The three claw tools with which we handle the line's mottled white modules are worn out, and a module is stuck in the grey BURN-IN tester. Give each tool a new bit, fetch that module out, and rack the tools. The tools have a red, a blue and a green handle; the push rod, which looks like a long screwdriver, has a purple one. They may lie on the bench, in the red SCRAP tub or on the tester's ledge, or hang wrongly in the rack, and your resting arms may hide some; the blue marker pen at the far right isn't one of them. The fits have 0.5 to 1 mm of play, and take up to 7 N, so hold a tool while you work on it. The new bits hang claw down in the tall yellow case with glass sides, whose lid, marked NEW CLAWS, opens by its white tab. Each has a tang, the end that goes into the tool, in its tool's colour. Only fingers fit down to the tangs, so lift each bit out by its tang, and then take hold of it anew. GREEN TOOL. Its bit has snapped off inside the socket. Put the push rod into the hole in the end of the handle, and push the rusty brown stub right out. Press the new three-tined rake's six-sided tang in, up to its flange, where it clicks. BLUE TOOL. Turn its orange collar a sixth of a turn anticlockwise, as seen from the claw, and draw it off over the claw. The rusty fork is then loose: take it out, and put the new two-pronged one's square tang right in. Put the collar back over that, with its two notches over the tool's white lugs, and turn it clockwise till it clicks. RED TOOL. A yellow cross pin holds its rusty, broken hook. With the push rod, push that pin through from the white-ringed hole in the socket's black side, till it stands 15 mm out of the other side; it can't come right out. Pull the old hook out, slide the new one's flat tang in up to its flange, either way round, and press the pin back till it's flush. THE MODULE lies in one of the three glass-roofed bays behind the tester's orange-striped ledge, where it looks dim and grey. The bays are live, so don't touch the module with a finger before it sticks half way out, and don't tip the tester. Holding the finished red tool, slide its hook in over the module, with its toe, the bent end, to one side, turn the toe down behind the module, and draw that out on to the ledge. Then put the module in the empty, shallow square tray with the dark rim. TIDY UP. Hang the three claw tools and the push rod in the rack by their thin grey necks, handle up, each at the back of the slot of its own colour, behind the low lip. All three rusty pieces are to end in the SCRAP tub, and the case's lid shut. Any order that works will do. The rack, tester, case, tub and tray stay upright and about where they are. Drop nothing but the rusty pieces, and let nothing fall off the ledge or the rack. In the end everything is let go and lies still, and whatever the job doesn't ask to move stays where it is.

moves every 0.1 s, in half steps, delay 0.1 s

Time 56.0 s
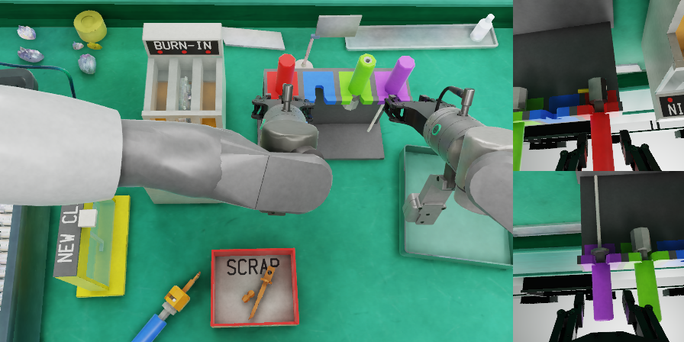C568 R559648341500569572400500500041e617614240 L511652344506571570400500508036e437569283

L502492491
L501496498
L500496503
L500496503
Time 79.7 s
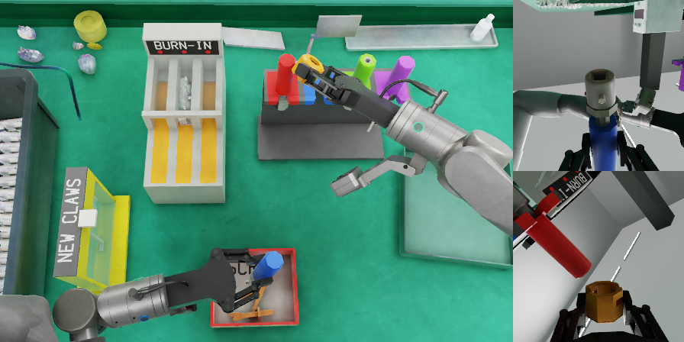C568 R519634346422508562448436444036e615620236 L506662279597502524476504597026e390603250

R553542462470520503490
R573558447458528504490
R576570434450532503490
R575572431450534503490
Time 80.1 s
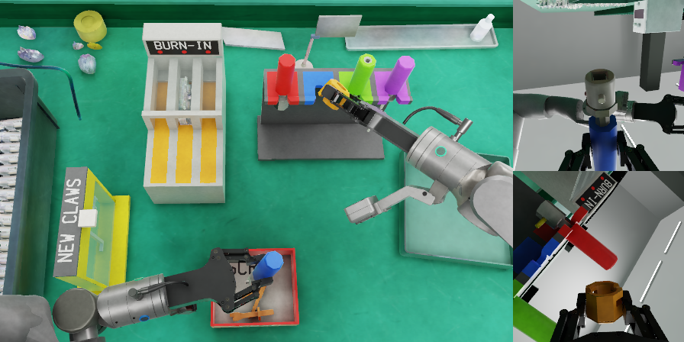C568 R533644338435525572442422475036e622614226 L506662279597502524476504597026e390603250

R566574427450534503490
R563576427448536504490
R552572426448534504490
R548570428448534504490
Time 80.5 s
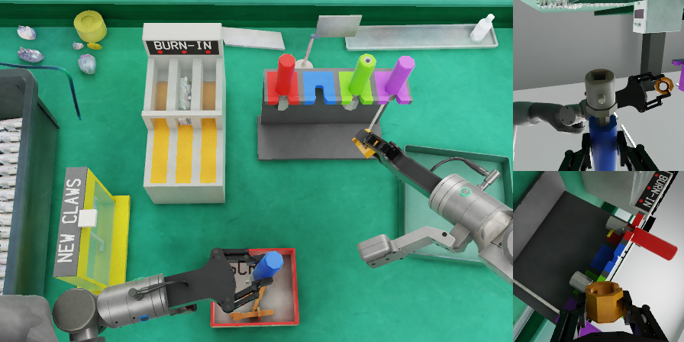C568 R546659324453551572445419521036e628604217 L506662279597502524476504597026e390603250

R539570430449534505490
R534568430449534505490
R525568429449534505490
R518566431450536503490
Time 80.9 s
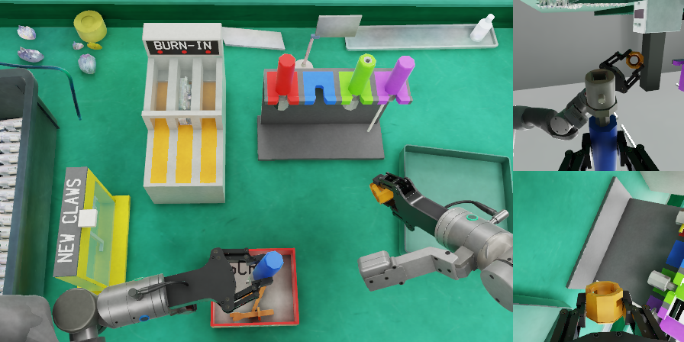C568 R554671311467572561457431558036e629601215 L506662279597502524476504597026e390603250

R507566433449536505490
R500564433450534508490
R495564436451536506490
R490566436449536505490
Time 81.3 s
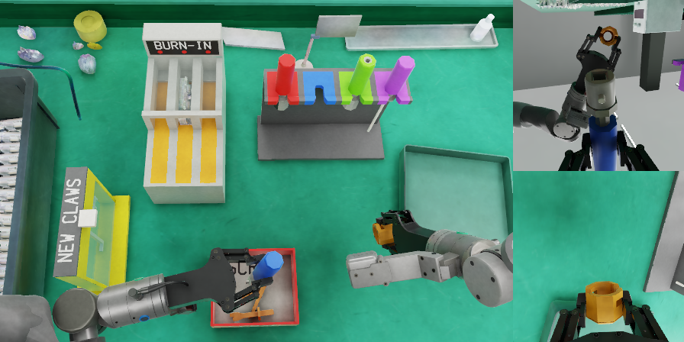C568 R556685296478590537478459588036e626609216 L506662279597502524476504597026e390603250

R476566435450536508490
R471566434451536506490
R472560450462526504490e474534528
R480552470475516504490e484518525
